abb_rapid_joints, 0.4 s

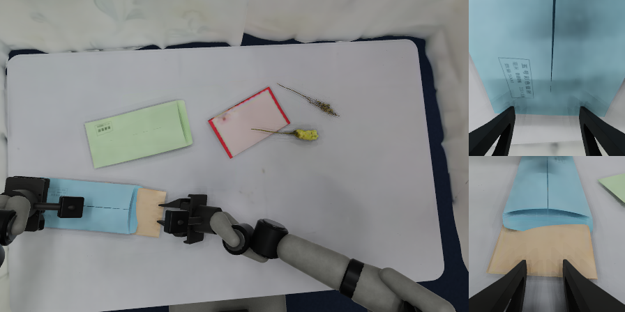R joints -30 26 -75 -86 25 -4 -16, 357 138 18, 14 89 -43, 99 -16 1, 33. L joints -42 68 -63 -90 -23 11 -56, 407 408 19, 3 18 -98, -99 15 0, 59. Camera 414 17 742, 9 -7 -99, -7 -100 6
T_ROB_R: MoveAbsJ [-29.9,25.9,-75.2,-86.0,24.9,-3.9,-16.1], vmax, fine, tool0;
T_ROB_R: g_MoveTo 32.8;
T_ROB_L: MoveAbsJ [-41.8,67.5,-62.6,-90.0,-23.4,11.0,-55.7], vmax, fine, tool0;
T_ROB_L: g_MoveTo 58.7;

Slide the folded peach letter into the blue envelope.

T_ROB_R: MoveAbsJ [-30.3,28.5,-75.5,-87.9,25.5,-4.8,-16.0], vmax, fine, tool0;
T_ROB_R: g_MoveTo 32.2;
T_ROB_L: MoveAbsJ [-41.5,67.3,-62.6,-89.8,-23.3,10.6,-55.9], vmax, fine, tool0;
T_ROB_L: g_MoveTo 58.3;
